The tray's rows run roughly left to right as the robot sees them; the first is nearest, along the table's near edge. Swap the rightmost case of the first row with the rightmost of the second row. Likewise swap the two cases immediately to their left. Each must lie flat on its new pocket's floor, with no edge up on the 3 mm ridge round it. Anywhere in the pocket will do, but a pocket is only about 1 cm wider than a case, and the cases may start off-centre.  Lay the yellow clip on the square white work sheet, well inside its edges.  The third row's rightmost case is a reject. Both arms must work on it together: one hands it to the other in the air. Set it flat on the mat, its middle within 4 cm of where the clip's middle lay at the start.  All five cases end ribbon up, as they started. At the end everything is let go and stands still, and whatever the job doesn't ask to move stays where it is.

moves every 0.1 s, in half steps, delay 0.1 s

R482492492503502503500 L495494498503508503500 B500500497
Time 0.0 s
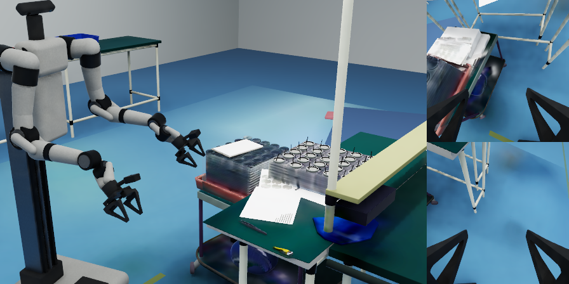C520 R436706627565566463465483408089e330653680 L487708757574566484464519409090e374653791

R465482482506502504500 L485492500507516506500
R447472472509504505500 L479484496507522508500
R433476469509506507500 L476482499508524510500
R441480477509504507500 L478488498508522510500
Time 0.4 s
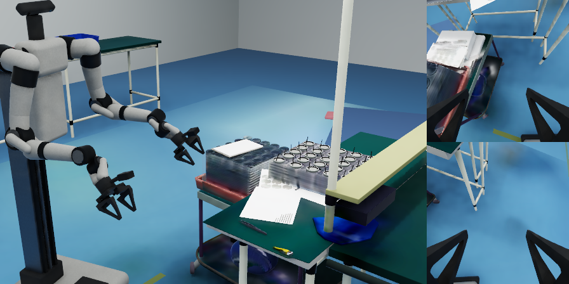C520 R429701624563570465463487408089e325653678 L484704755570568479454520414090e374652796

R442480479509504507500 L478488500510522509500
R439476477509504507500 L475484497510526509500
R440474475509504507500 L479480496507524508500
R438476476510504509500 L481482501510522509500
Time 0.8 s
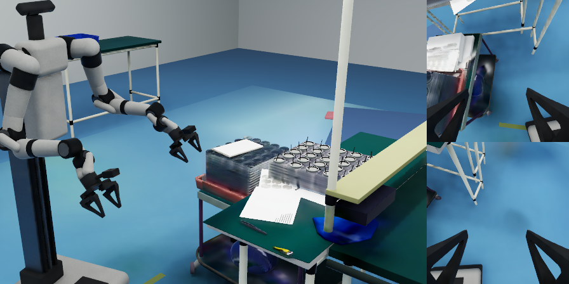C520 R417696619558575468460492409089e318653676 L480701754562573472439522424090e376649803

R436474476510504509500 L475484497510524509500
R440474475509504507500 L478482498508524510500
R441476477509504507500 L478480500510526509500
R439474477511504506500 L476478499511528511500
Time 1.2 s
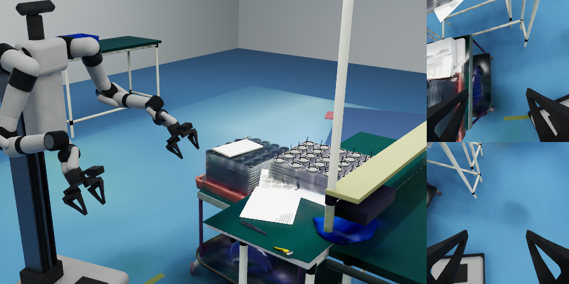C520 R405691614553580472457497410089e313652674 L476697752552578466426522436090e379643811

R449476480509502505500 L480480499510522509500
R458480482506502504500 L479478502510524509500
R463486489507502506500 L470476495511532511500
R477490490 L469470498513536512500
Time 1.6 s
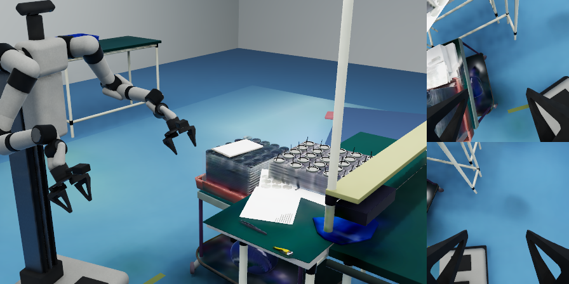C520 R395687611550583475454501411089e309650671 L470692750540583462414520452090e384635817

R495494498 L474466500515534511500
L475464497515534509500
L474464495513536510500
L475464497513536510500
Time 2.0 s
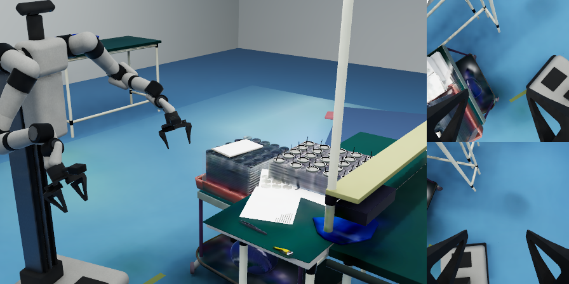C520 R393686610549584476454501411089e308649670 L463686748523590462404515477090e390623821

L476464499515534509500
Re492494490 L475464497512534508500
Re490492491 L477466496510532509500
R495500493 L486478503509520505500
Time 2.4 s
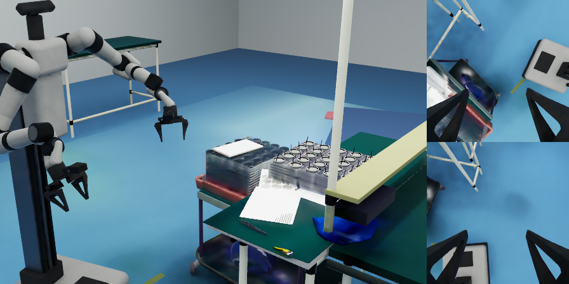C520 R394685611549584477455503411089e308649670 L457680746507594465400508502090e395613823

R498502494 L490484502509516505500
L486488503509516505500
L487488501507516506500
L494488507506512504500
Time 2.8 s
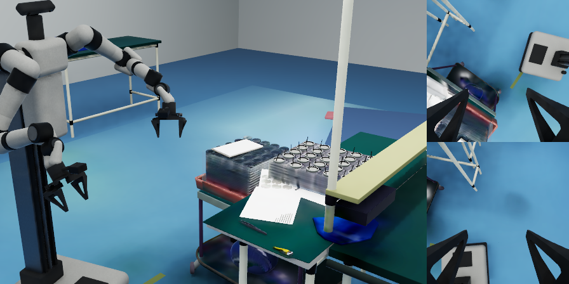C520 R393686610549584477454502411089e307648669 L454676744500595469401505515090e397608822

L495496509506508504500
L493498509506508504500
L492496507506510504500
L494494507504510505500
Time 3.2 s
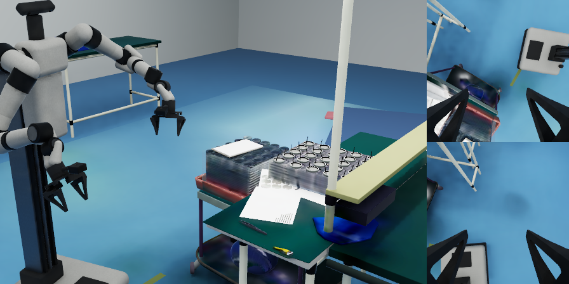C520 R393685610549584476454501411089e307648669 L452673743495596472403502523090e398606822

Re491494495 L499498509503506503500
Re491494495 L500504511
L498508512
L498508512
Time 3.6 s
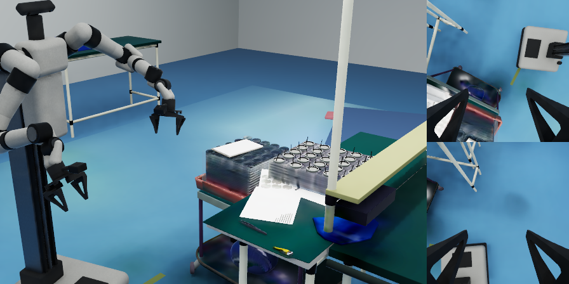C520 R393685610549584476454502411089e307648668 L452672743494596473404501526090e398605822

L500506511
L500506511
L499506509
L500504504
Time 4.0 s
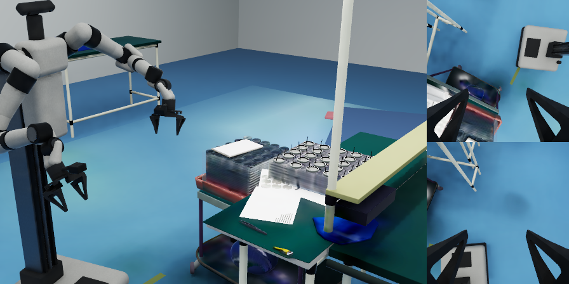C520 R393685610549584476454501411089e307648668 L452673744493596473404501526090e398605822

hold
hold
hold
hold
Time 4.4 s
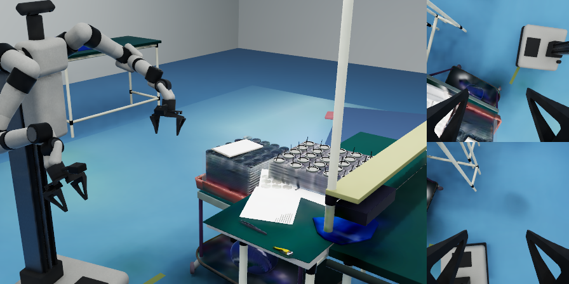C520 R393685610549584476454501411089e307648668 L452673744493596474404500526090e398604822

B505500500
B510501501
B514502501
B518503501
B519503501
B520504501
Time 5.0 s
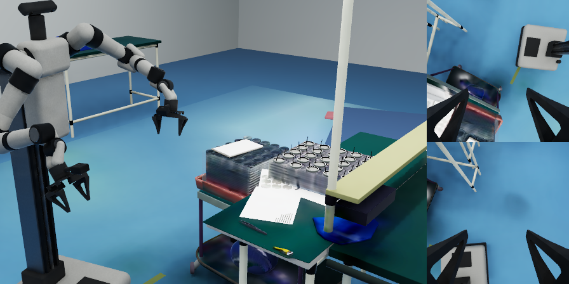C520 R396685609549584476454501411089e309648667 L455673743493596474404500526090e401604821

B520504501
B520504501
B519504501
B519504501
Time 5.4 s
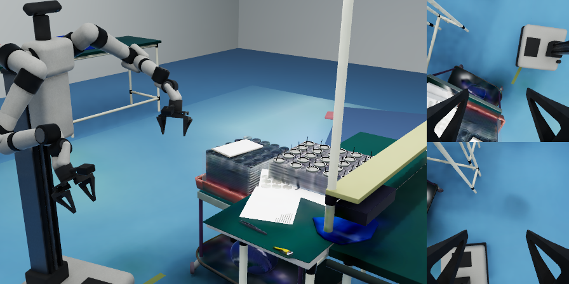C520 R401685608549584476454501411089e314648666 L460673742493596474404500526090e406604820

B519504501
B519504501
B520504502
B520503502
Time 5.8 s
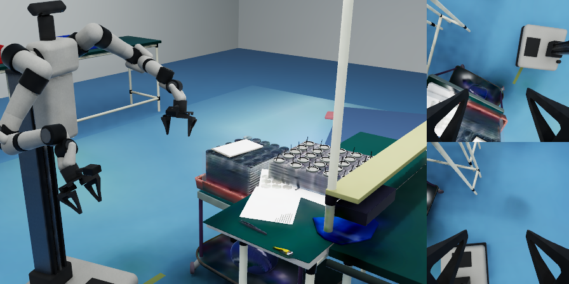C520 R406685607549584476454501411089e319648665 L464673741493596474403500526090e410604819

B520503501
B519503501
B519504501
B519504501
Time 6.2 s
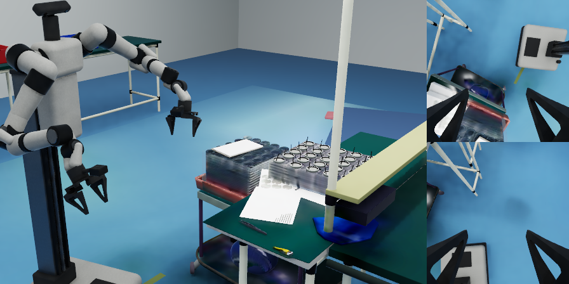C520 R411685606549584476454501411089e324648663 L469673740493596474403500526090e415604818

B519504502
B519504502
B519504502
B520504501
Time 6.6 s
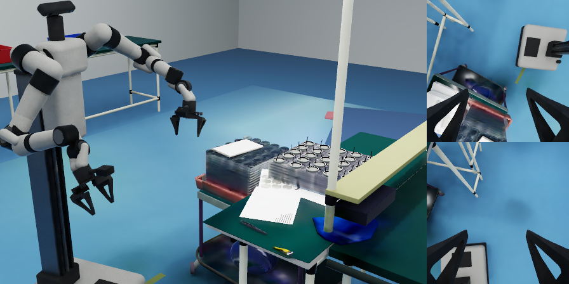C520 R416686605549584477455501411089e329648662 L474673740493596474403500526090e419604817

B520504501
B520504501
B520504501
B519504501
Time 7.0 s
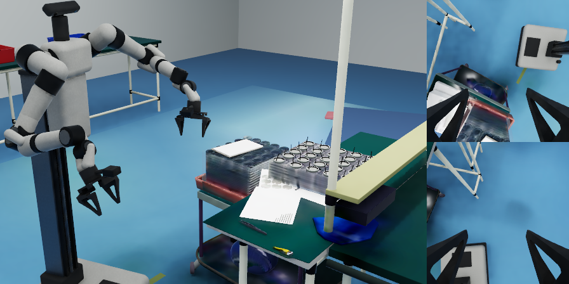C520 R421686604549584477455501411089e334648661 L479673739493596474403500525090e424604816

B519504501
B519504502
B519504502
B519503502
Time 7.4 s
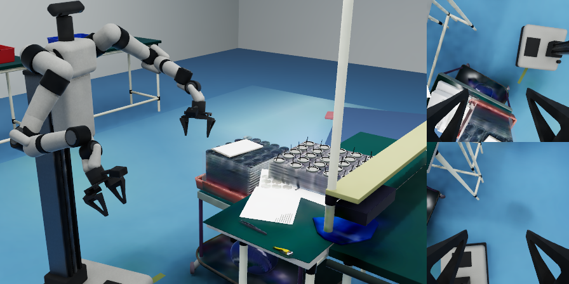C520 R426686603549584477455501411089e339648660 L484673738493596474403500525090e429604815

B519503501
B519503501
B520504501
B520504501
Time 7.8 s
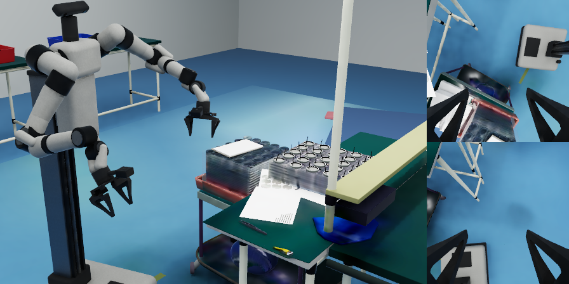C520 R431686602549584477455501411089e344648659 L488673737493596474403500525090e433604814

B520504502
B520504502
B519504501
B519504501
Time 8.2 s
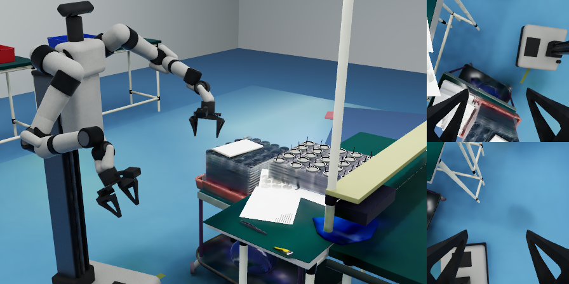C520 R437686601549584477456501410089e349648658 L493673737493596474403500525090e438604813

B519504501
B519504501
B520504501
B520504501
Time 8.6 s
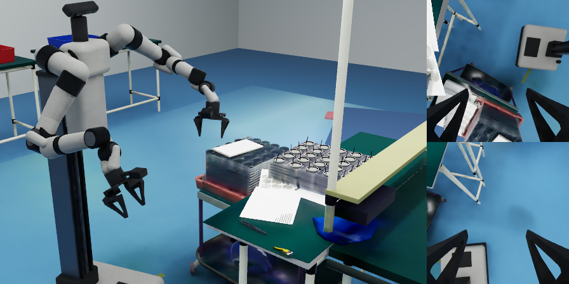C520 R442686600549584477456501410089e354648657 L498673736494596474403500524090e442604813

B520504502
B519504502
B519504502
B519503501
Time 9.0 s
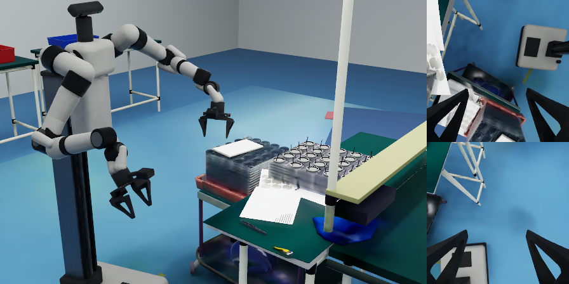C520 R447686600549584477456501410089e359648656 L503673736494596474403500524090e447604812

B519503501
B520503501
B520504501
B520504501
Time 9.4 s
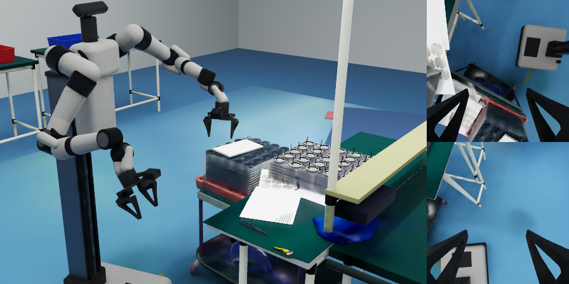C520 R452686599549584477456501410089e364648655 L508673735494596474403500524090e452604811

B519504501
B519504502
B519504502
B519504501
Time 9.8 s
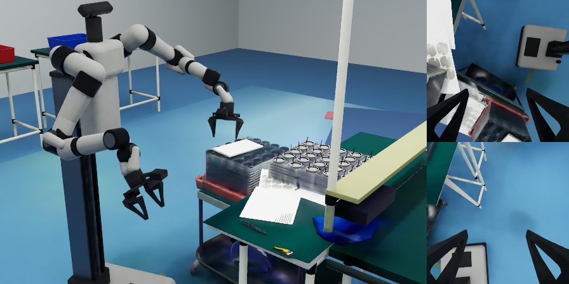C520 R457686598549584478457501410089e369648654 L512673734494596474403500524090e456604810

B520504501
B520504501
B520504501
B519504501
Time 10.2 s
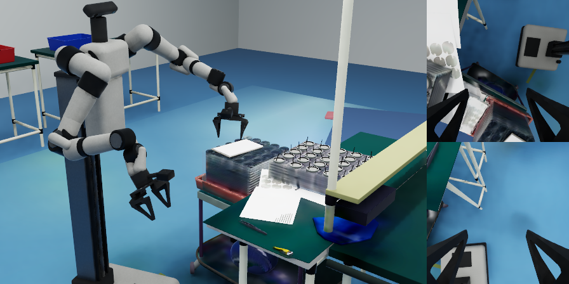C520 R463686597549584478457501410089e374648653 L517673733494596473403500523090e461604809

B519504502
B519503502
B519503501
B520503501
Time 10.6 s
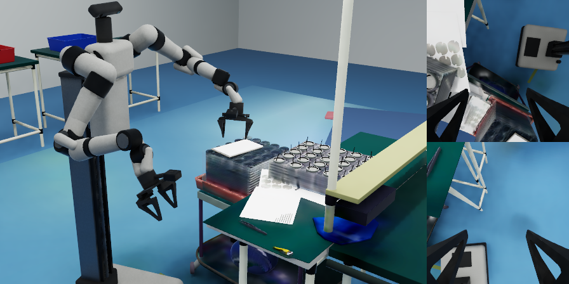C520 R468686596550584478457501410089e379648652 L522673733494596473403500523090e465604809

B520504501
B520504502
B519504502
B519504501
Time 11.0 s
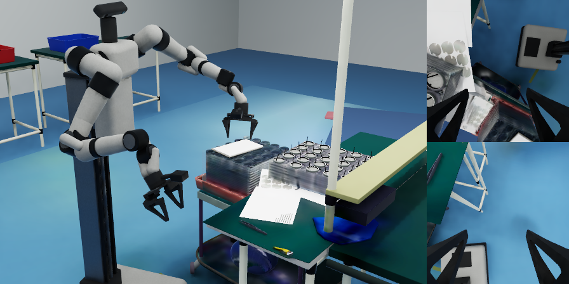C520 R473686596550584478457501410089e384648651 L527673732494596473403500523090e470604808

B519504501
B519504501
B520504501
B520504501
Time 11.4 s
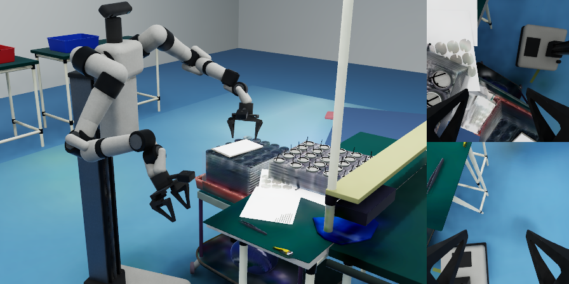C520 R478686595550584478458501409089e389648650 L532673732494596473403500523090e475604807

B520504502
B519504502
B519504501
B519503501
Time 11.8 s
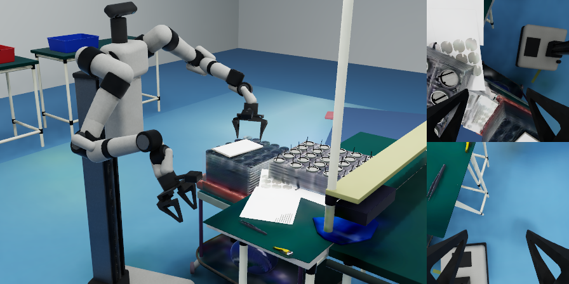C520 R483686594550584478458501409089e395648649 L537673731494596473403500522090e479604806

B519503501
B520503501
B520504502
B520504502
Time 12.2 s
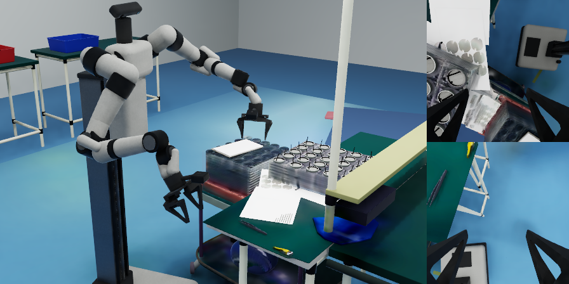C520 R488686593550584478458501409089e399648648 L541673730494596473402500522090e484604806

B519504502
B519504501
B519504501
B519504501
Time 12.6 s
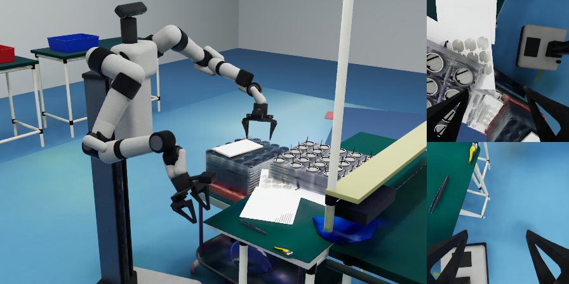C520 R494686593550584478458501409089e405648647 L546673730494596473402500522090e489604805

B520504501
B520504501
B520504501
B520504502
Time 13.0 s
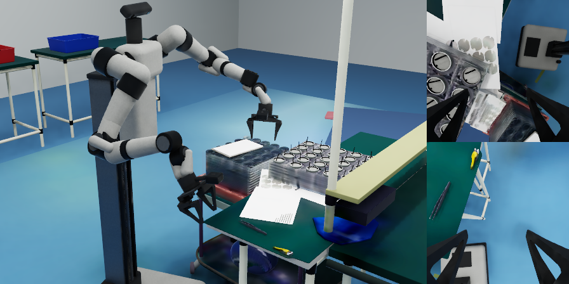C520 R499686592550584479459501409089e410648646 L551673729494596473402500522090e493604804

B519503502
B519503502
B519503501
B519504501
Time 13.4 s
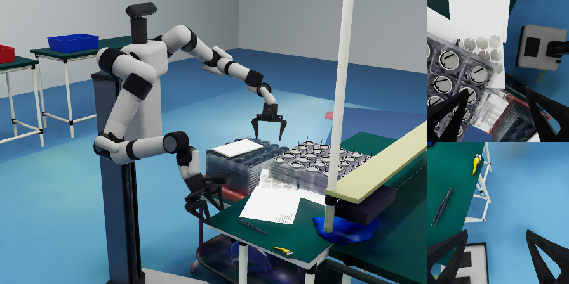C520 R504686591550584479459501409089e415648645 L556673729494596473402500521090e498604803

B519504501
B520504501
B520504501
B520504502
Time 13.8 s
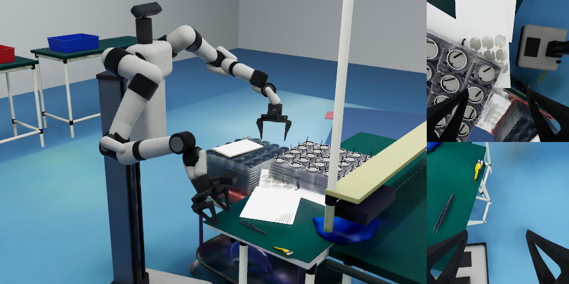C520 R509686591550584479459501409089e420648644 L561673728494596473402500521090e502604803

B520504502
B519504501
B519504501
B519504501
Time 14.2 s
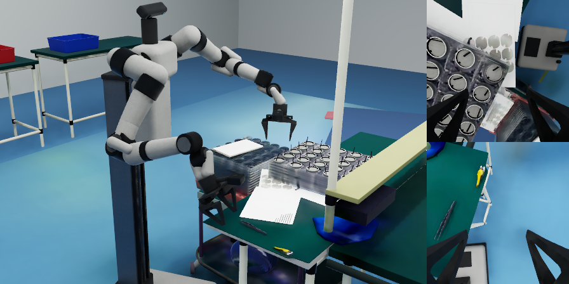C520 R515686590550584479459501409089e425648643 L566673728495596473402500521090e507604802

B519503501
B520503502
B520503502
B520504502
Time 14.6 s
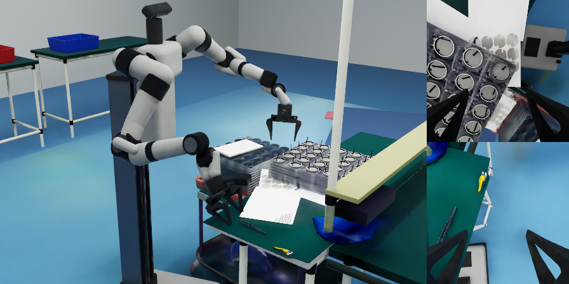C520 R520686589550584479460501409089e430648642 L570673727495596473402500520090e512604801

B519504501
B519504501
B519504501
B519504501
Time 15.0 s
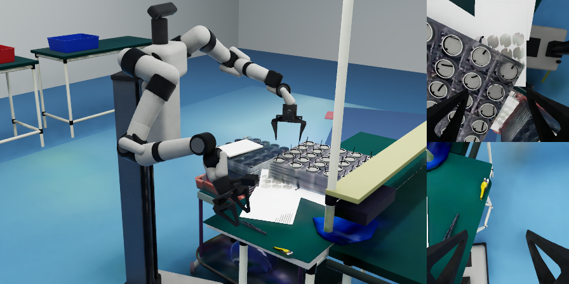C520 R525686589550584479460501408089e435648641 L575673727495596473402500520090e516604801

B520504501
B520504502
B520504502
B520504501
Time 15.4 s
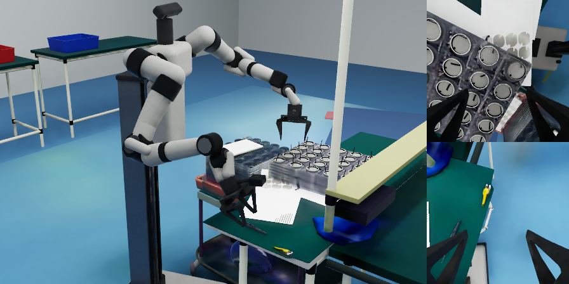C520 R530686588550584479460501408089e440648641 L580673726495596473402500520090e521604800

B519504501
B519503501
B519503501
B519503501
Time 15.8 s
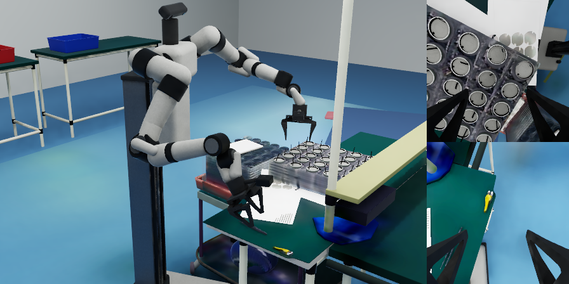C520 R535686588550584480460501408089e445648640 L585673726495596473402500520090e526604800

B520504502
B515503501
B510503501
B505502501
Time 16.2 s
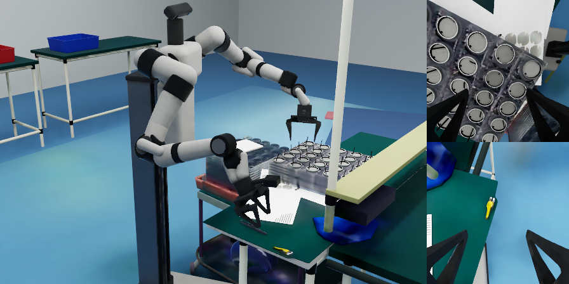C520 R540686587550584480460501408089e449648639 L589673725495596473402500519090e530604799

hold
hold
hold
R515512499501506502495 L501510502508498498495
R531524498503514503495 L503520501514496498495
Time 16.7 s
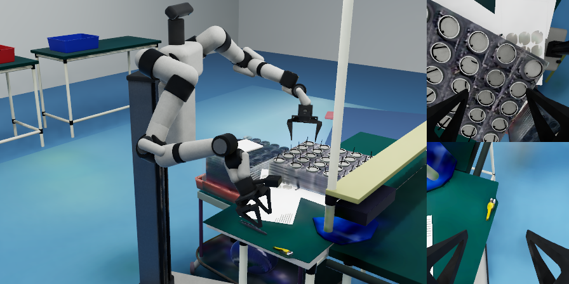C520 R541686587550584479460501408088e452648639 L590673726495597474402501519088e531605798

R553534502506522504490 L502530499520494498490
R562530497504526505490 L505532496524496496490
R556524503505520503490 L504524494520496496490
R543526503504514501490 L506520492511498496490
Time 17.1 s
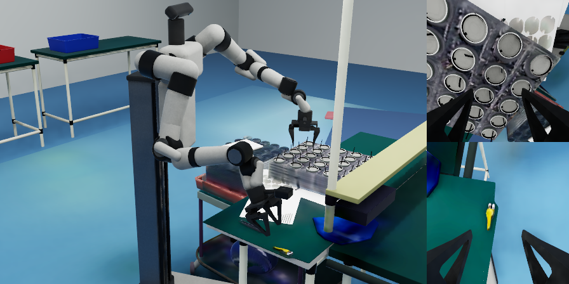C520 R549694586542587475447501415074e464650643 L590680727498599489401500516073e533606794

R532530500503512501490 L507520496508498498490
R526532502501510502490 L502524499506498500495
R525524505500506500490 L499520498
R520514502500504500490 L499514498504498499500
